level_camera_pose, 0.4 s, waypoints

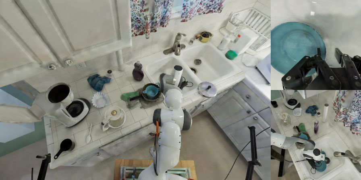R 339 1164 682, 4 100 0, -81 3 -58, 35. Camera 1205, -1 86 51, 100 1 0
R585791420504600500419503442035

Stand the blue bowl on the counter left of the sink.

R586794422504600501419504442035
